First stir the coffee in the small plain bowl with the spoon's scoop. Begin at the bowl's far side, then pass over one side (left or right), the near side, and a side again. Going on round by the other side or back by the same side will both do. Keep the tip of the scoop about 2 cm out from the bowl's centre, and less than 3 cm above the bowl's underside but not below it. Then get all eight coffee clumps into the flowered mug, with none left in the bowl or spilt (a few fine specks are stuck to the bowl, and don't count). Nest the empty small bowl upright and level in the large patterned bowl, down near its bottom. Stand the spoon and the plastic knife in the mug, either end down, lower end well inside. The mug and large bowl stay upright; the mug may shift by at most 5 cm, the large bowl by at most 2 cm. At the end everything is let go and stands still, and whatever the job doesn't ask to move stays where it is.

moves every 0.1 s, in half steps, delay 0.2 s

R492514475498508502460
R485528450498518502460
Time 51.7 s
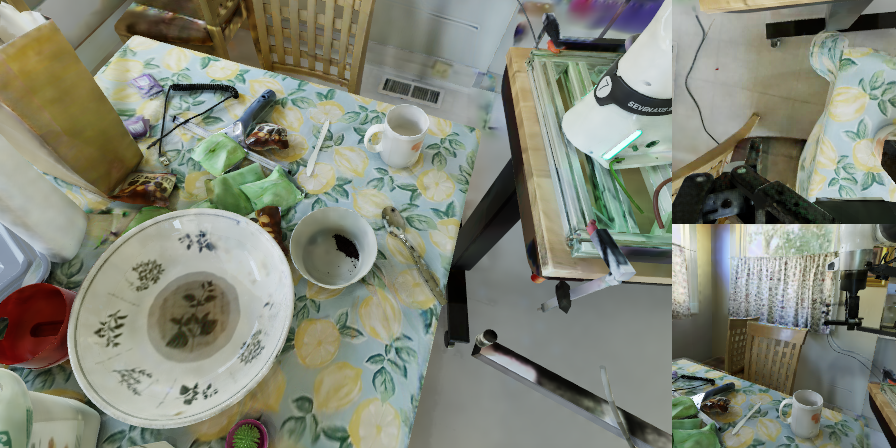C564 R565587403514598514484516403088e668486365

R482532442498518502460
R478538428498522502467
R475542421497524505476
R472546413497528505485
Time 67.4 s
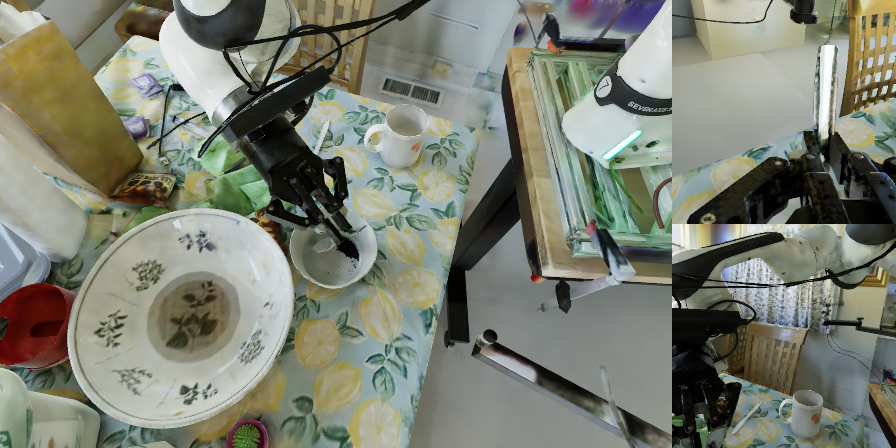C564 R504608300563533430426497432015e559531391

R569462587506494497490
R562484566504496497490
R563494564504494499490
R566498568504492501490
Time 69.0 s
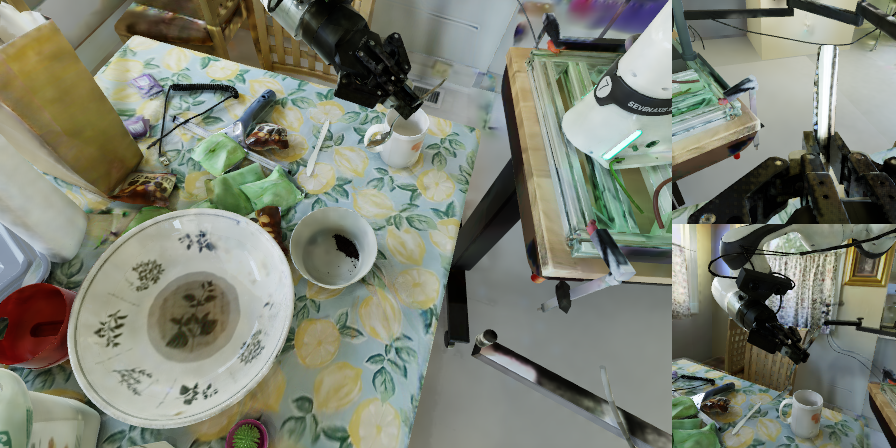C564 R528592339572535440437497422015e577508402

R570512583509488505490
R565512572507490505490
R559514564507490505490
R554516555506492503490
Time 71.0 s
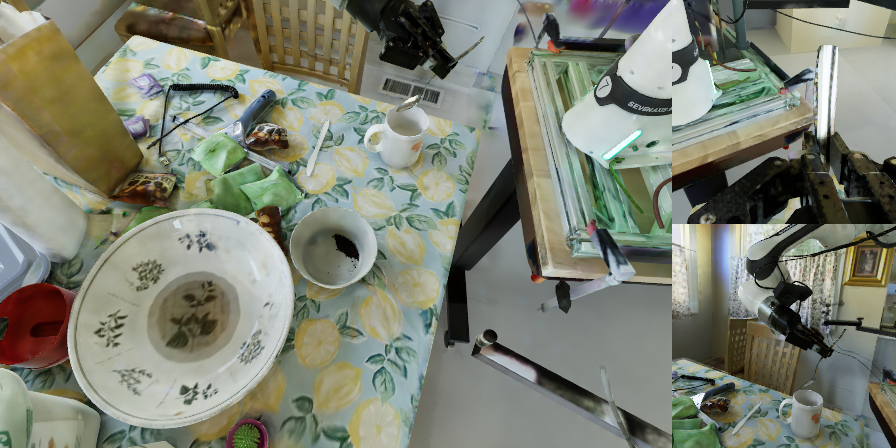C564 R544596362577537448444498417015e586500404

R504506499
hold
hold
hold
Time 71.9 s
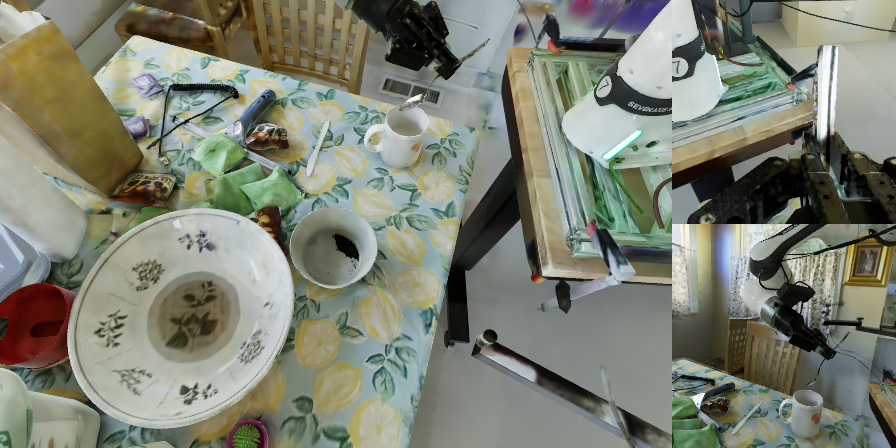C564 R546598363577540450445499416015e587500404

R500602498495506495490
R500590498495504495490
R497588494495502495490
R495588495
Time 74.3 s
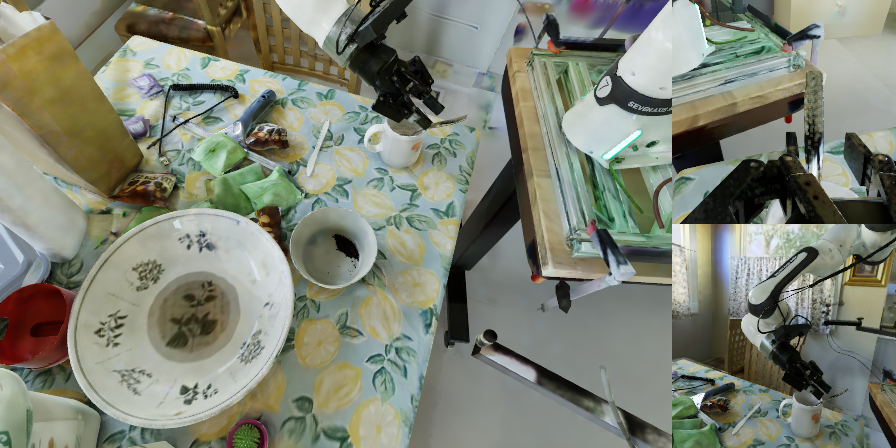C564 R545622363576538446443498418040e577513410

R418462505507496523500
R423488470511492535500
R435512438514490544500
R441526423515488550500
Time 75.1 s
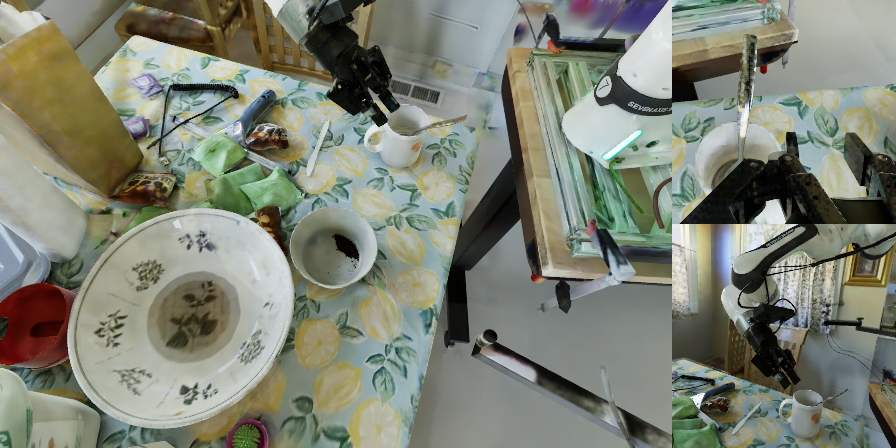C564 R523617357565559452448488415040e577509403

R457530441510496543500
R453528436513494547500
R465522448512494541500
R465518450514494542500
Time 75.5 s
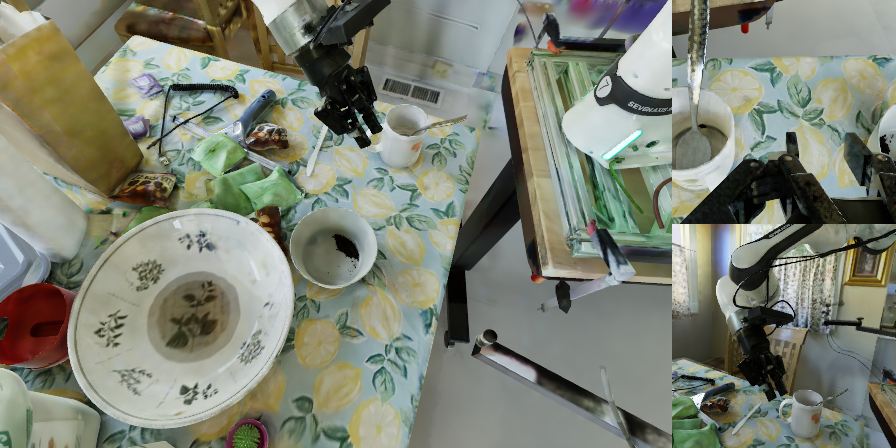C564 R515622348554571455452482414040e577506399

R461516451515494548500
R459522449515494552500
R467524450513494551500
R481522462512494541500
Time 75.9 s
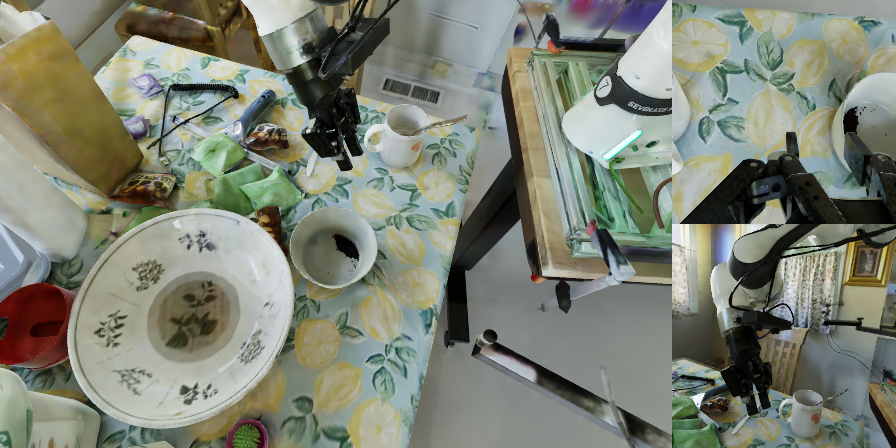C564 R507625339539583459458477412040e578503394

R494526475508496531500
R500528484507496523500
R503530490506498517500
R503528492506498515500
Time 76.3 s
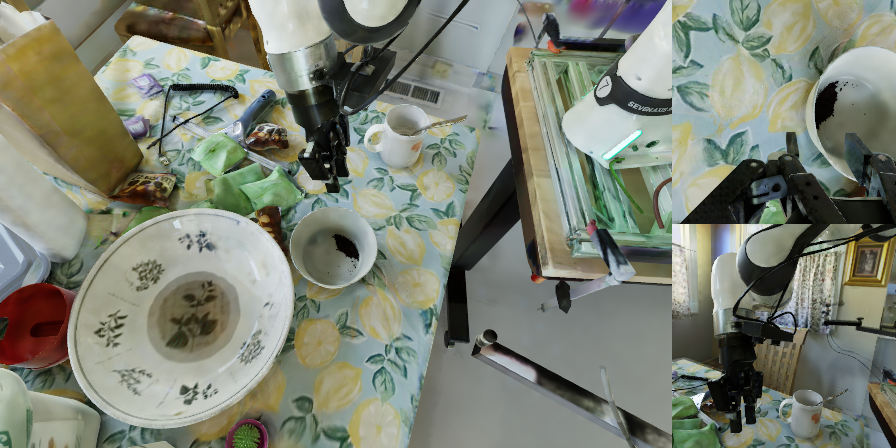C564 R503629331524590464465473410040e579501389

R501526494504500514500
R501524494504500512500
R501522496503502510500
R501522496503502508500
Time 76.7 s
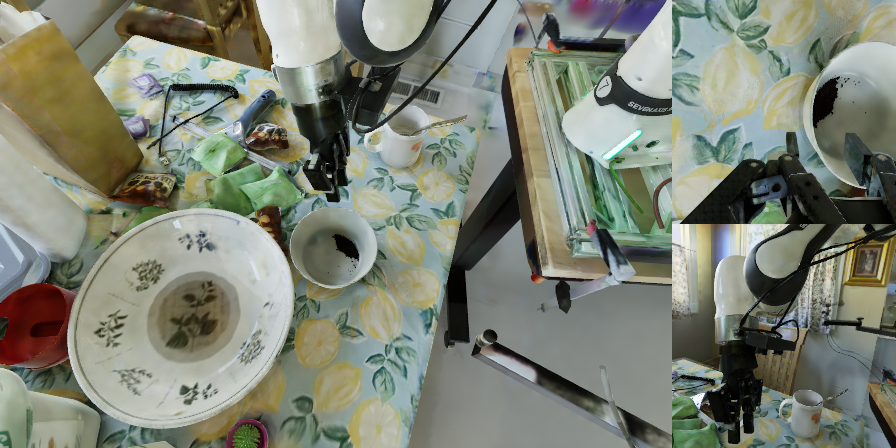C564 R502632329520592465468473409040e578501388

R503524495503502506500
R503524495503502506500
R502520498
R502516498
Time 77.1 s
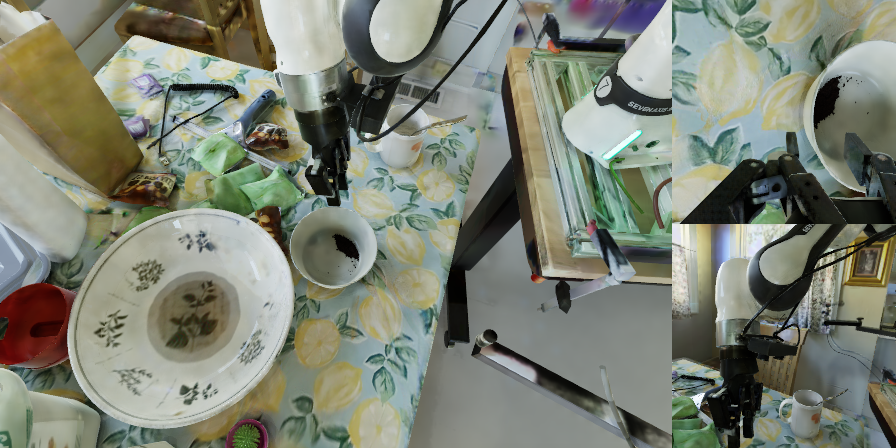C564 R503634328518592466469473409040e578501388

R500512500
R500510500
R500508500
R500508500
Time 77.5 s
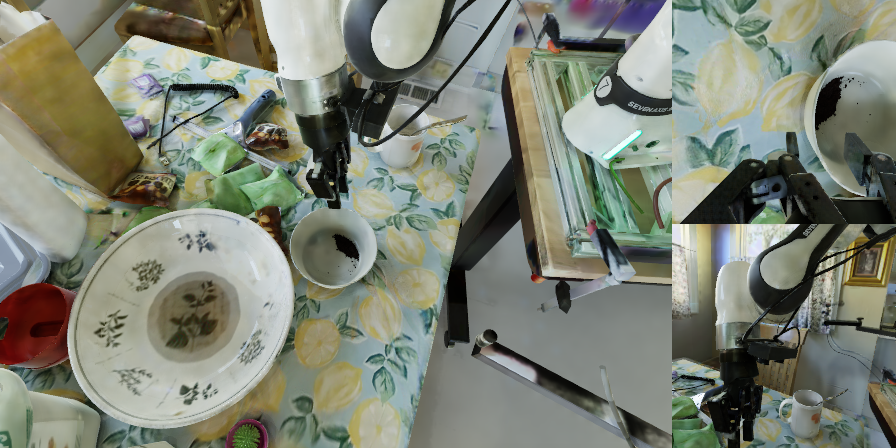C564 R503635328518592466469473409040e577502388

R502508500
R504506499
hold
hold
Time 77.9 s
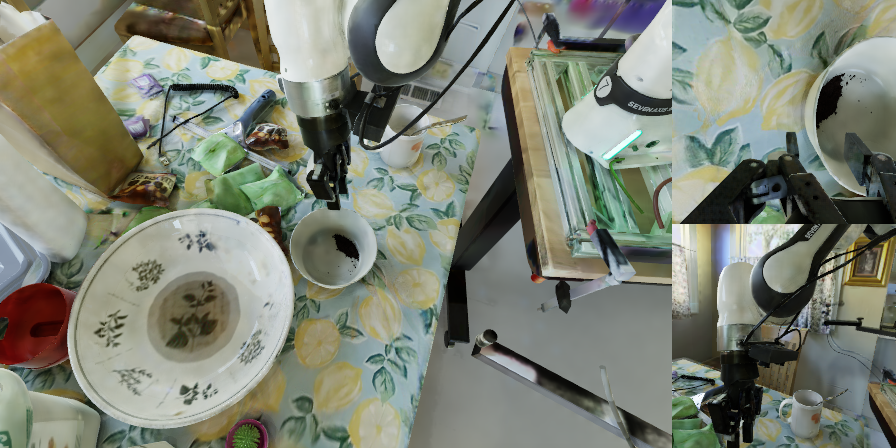C564 R503636328516593466469472409040e577502387

hold
R498496502
R500496502
R500496502
R500496502
R500496502
R500496502
R500496502
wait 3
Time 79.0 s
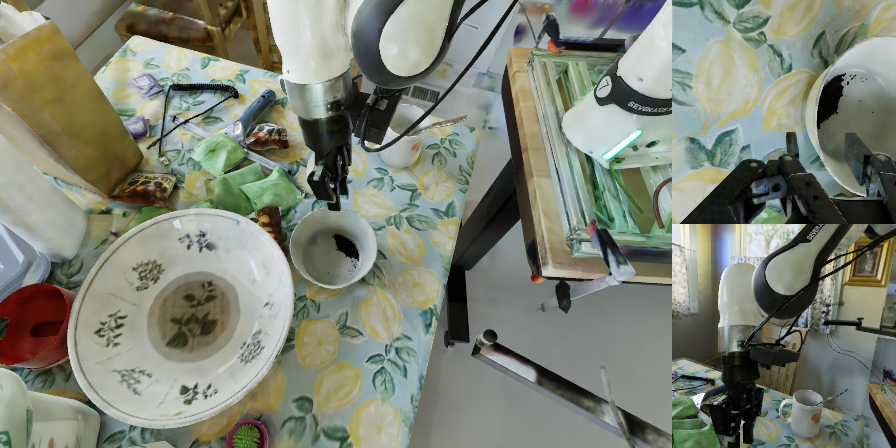C564 R503637328515593467468473409040e577502387

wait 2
R507524491
R511548480
R513562474
R510568468
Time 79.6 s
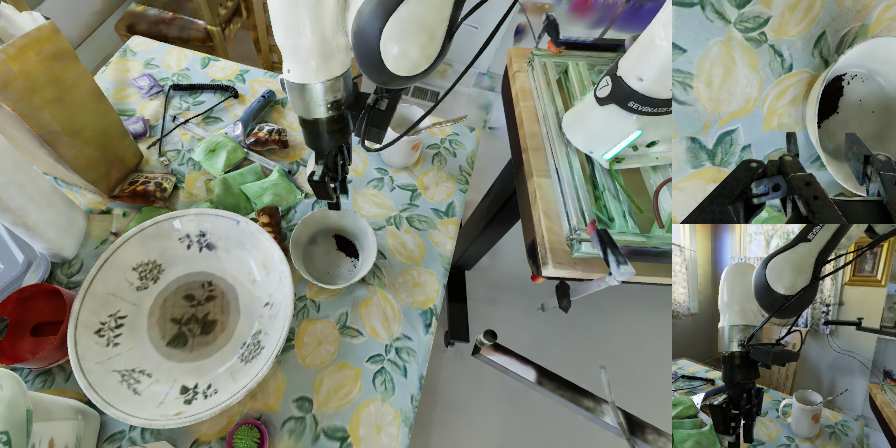C564 R503637328516593467468473409040e577502387

R504560471
R499550476
R494534483
R490524487
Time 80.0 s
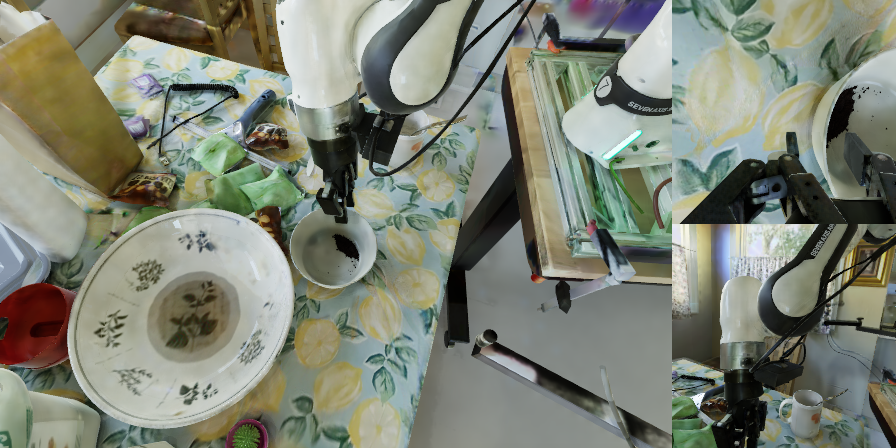C564 R506644325516593468469474409040e574504385

R488516489496502501460
R489514491496502501460
R488514489496500501463
R488514489496500501473
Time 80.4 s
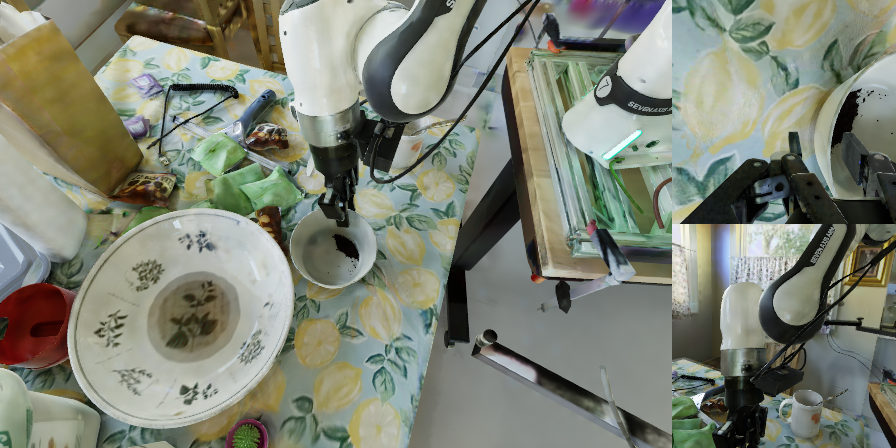C564 R506646325516593468469474409032e573506385

R488512489496500501481
R491510491498500500490
R495508493498500500494
R497508494498500500494
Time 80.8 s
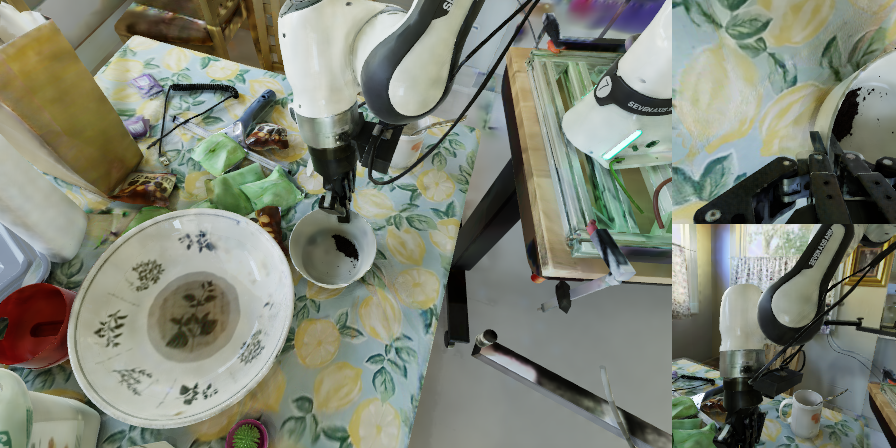C564 R506647324516593467468473409006e573506386

R497508494498500500494
R497508494
R497508494
R497508494
R497508494
R501484508
R507460521
R512428545504500501494
R519396566508498501494
R534374598520494501494
R549364620529492502494
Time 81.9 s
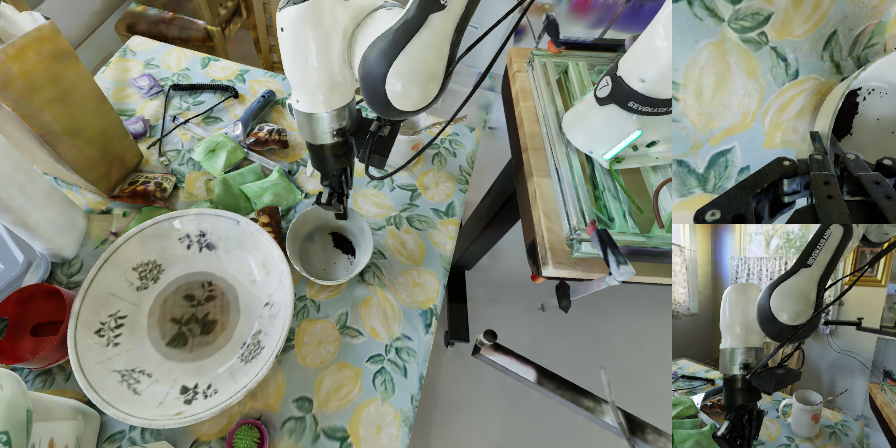C564 R504645327515593467467473409006e574505386

R549392594525492503494
R559400601529492502494
R562406611533490502494
R565402632539488503494
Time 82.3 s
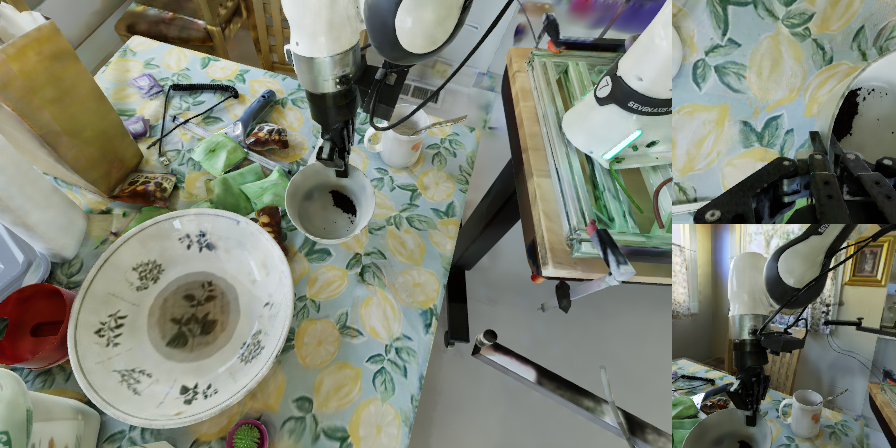C564 R505631340514596477469482407006e585495385

R554420610533490503494
R553414618535492503494
R556410623539490505494
R558400639545490506494
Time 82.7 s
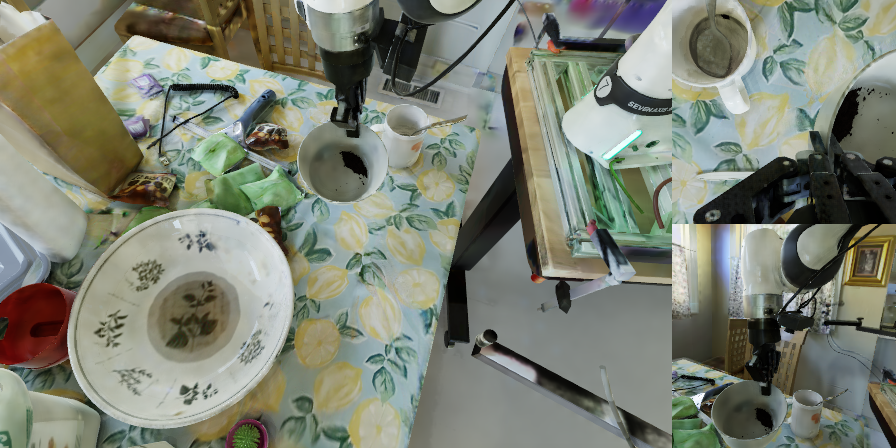C564 R510622355513599492472495404006e597487380

R550416610537492503494
R550426600533494503494
R551436592531494502494
R554440597531496502494
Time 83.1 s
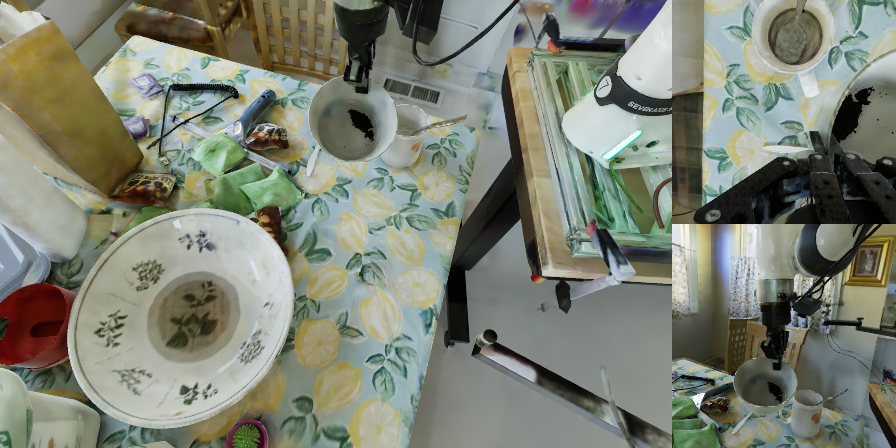C564 R513612370510599509475511404006e607482375

R548448582524496501494
R552454586522498501494
R557462591522498501494
R563466602522498501494
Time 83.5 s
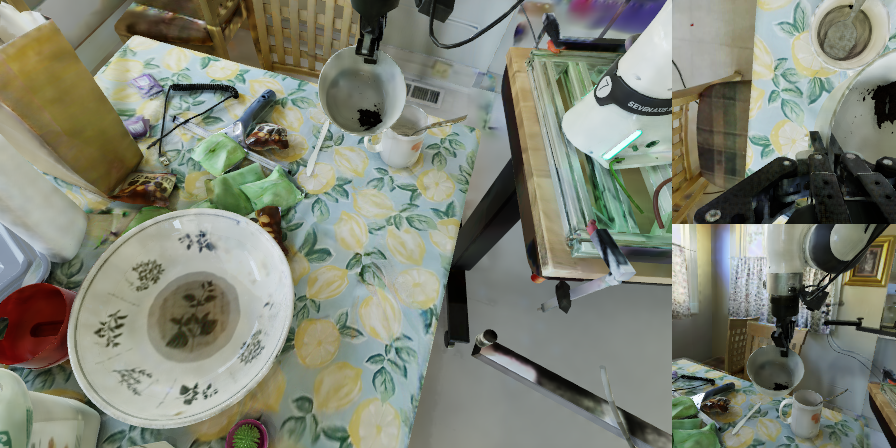C564 R517607381507598520477522405006e614480371

R552470582518498501494
R553478579514496502494
R551486576512496502494
R551492578512496502494
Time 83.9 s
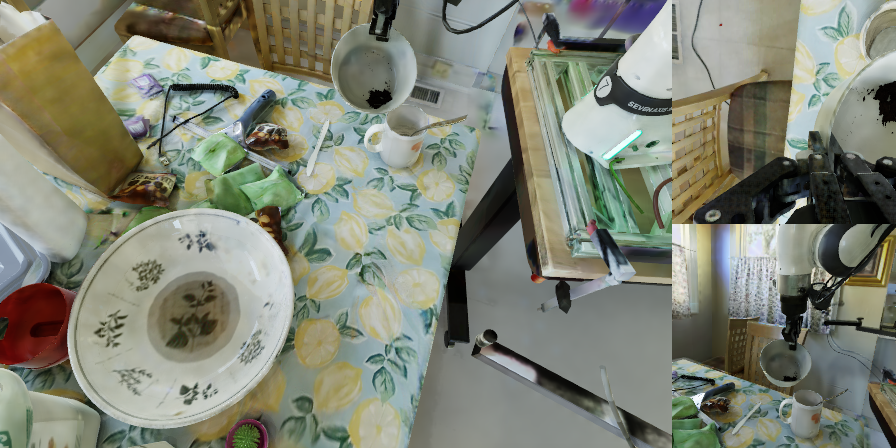C564 R522605392508596528476529407006e619479369

R549492574510496503494
R540490557508496503494
R541486545515496504494
R539482535521496505494
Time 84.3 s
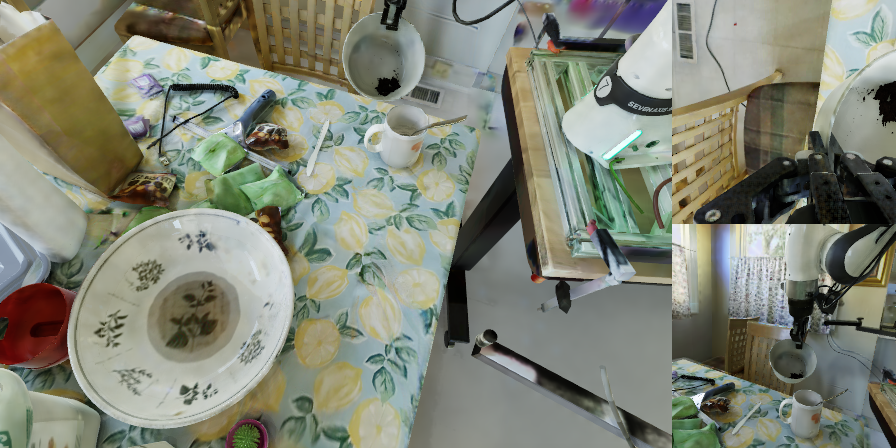C564 R527606402507595531475532409006e622479368

R541480531523498505494
R540480527523500505494
R538480523521500505494
R530478516521500505494
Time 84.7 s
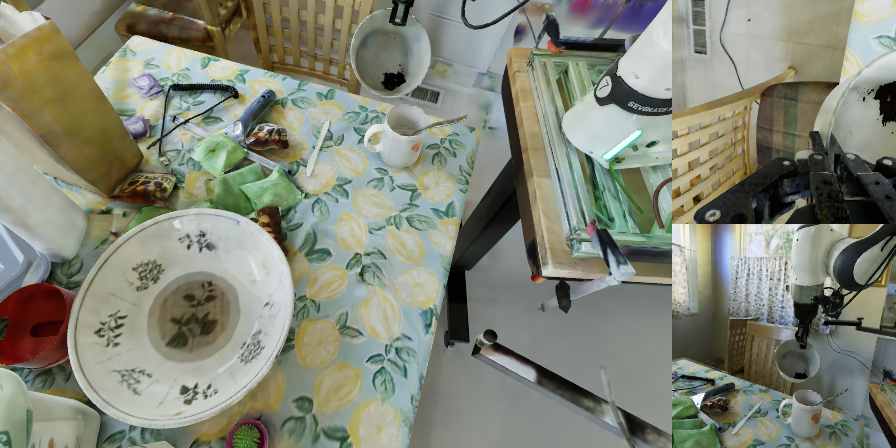C564 R530607405506593537476537410006e624479367

R527476508523500507494
R523474503523500507494
R521476505519500505494
R520478511515502504494
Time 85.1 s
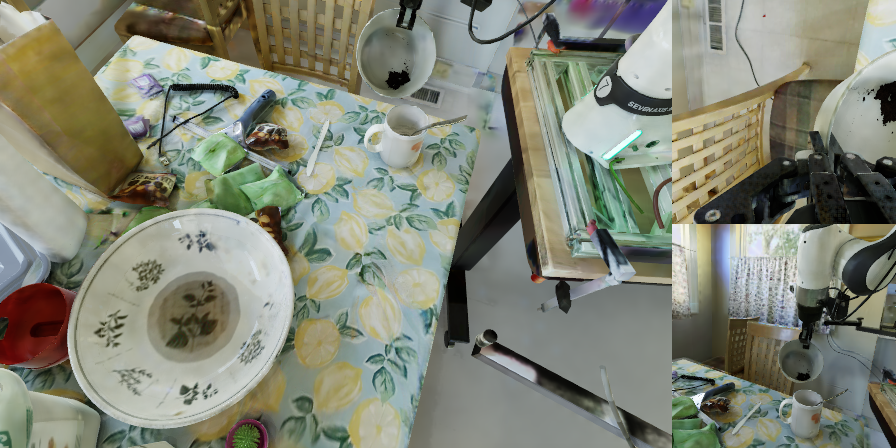C564 R533606404504590544476543413006e626479364

R519478520510502503494
R517480522508502501494
R515480522508500501494
R515480520508500501494
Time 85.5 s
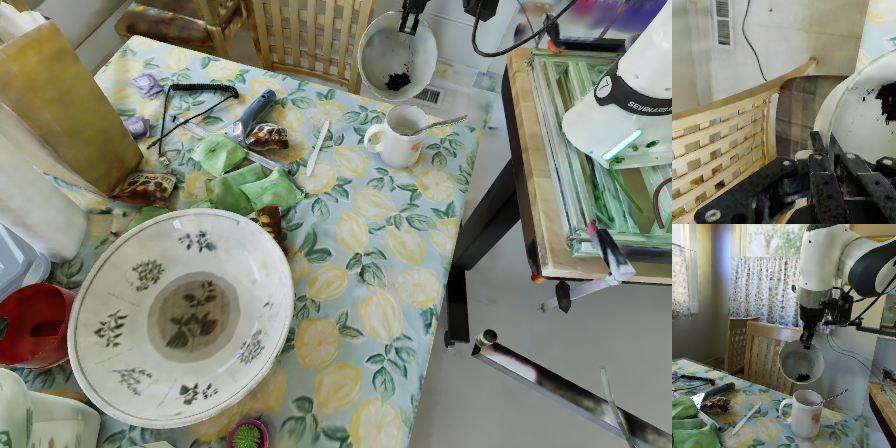C564 R533606403503588547475546415006e628479362

R514482516508500501494
R512486511506498499494
R507490505
R504496501
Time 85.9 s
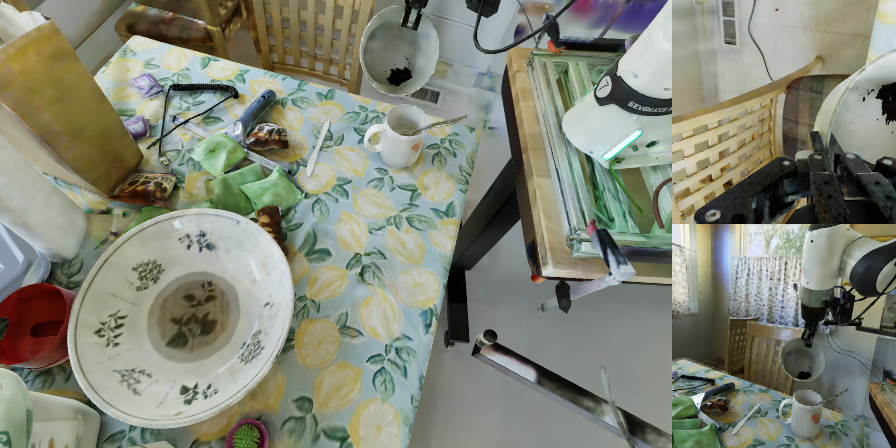C564 R534604405503587549474548416006e630479361

hold
hold
hold
R498502498
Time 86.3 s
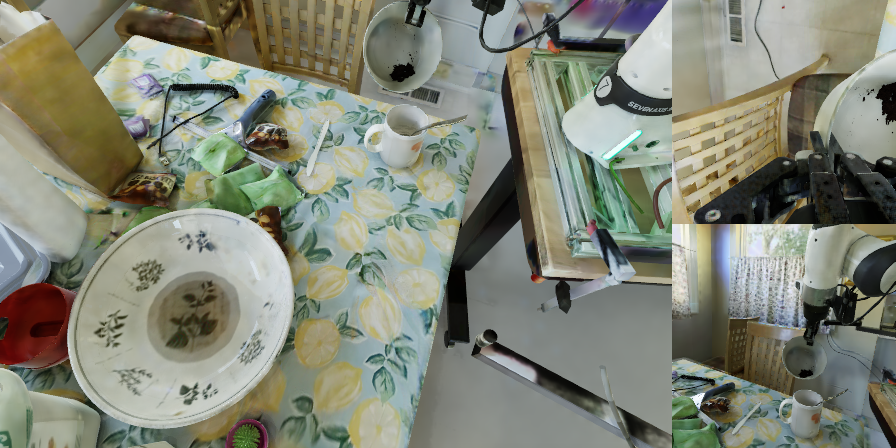C564 R535603406502586551475550417006e631479359

R498502498
R498502498
R498502498
R498502498
R498502498
R498502498
R495502497
R495502497
R496502499
hold
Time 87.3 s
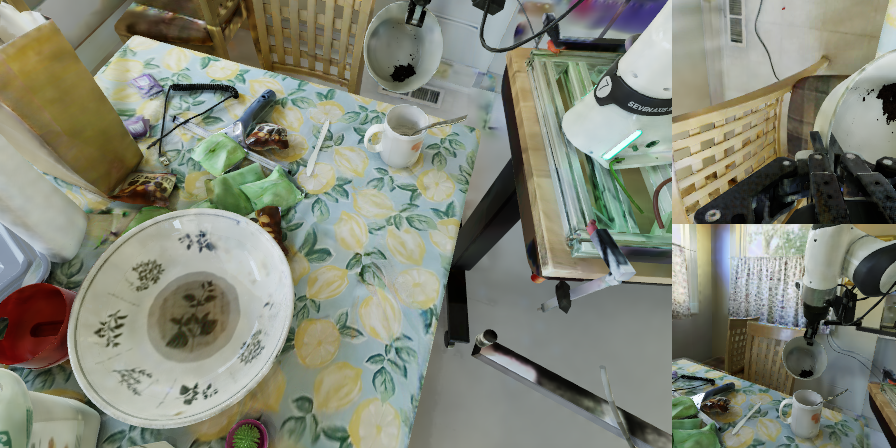C564 R535603406503586551475550417006e631479359

hold
hold
hold
hold
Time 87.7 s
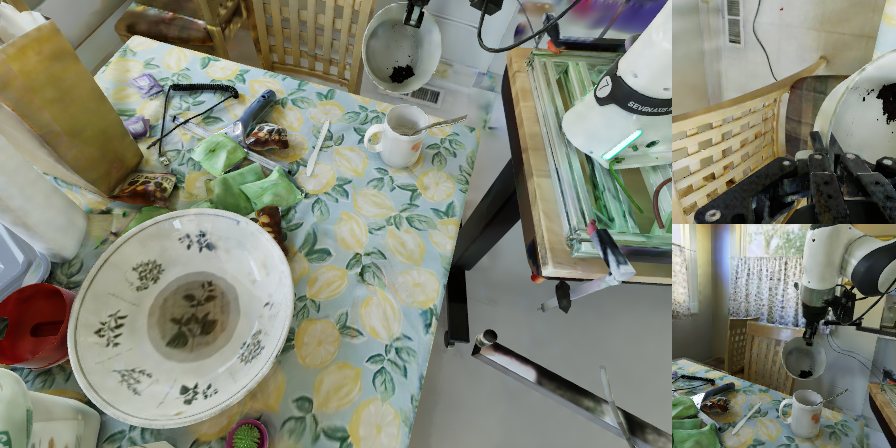C564 R535603405503587550475549416006e630479360

R504494487512500500494
R506488473522500501494
R509480452539498503494
R510474438549496505494
R509472434558496508494
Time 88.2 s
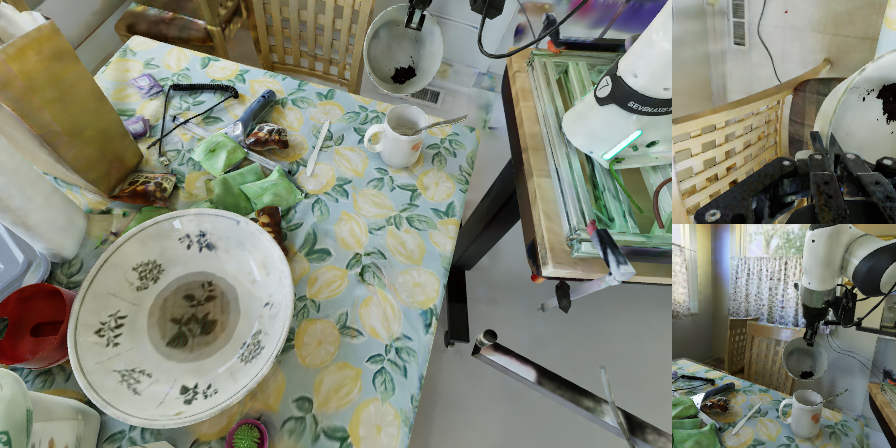C564 R536603404505584553475553419006e630479359

R509470434560496512494
R506472439560496514494
R502476439559496516494
R498482444553496515494
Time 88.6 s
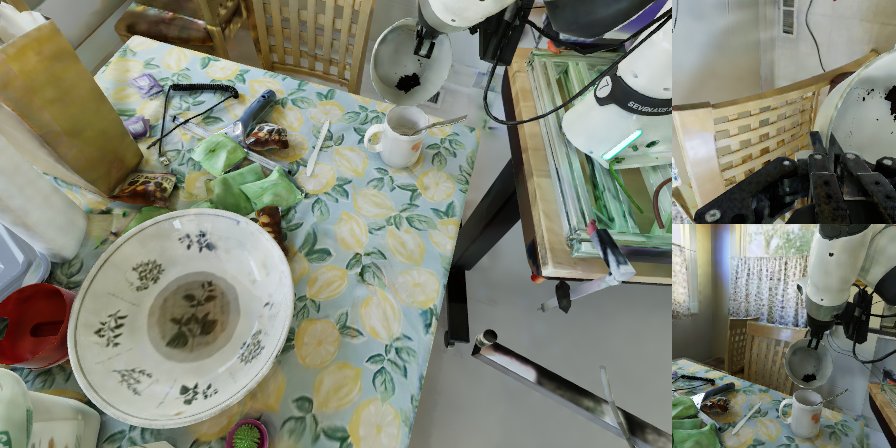C564 R539600394503567574476572435006e629480355

R493490447547498516494
R489498453538498513494
R486508458530498512494
R486516458524498511494
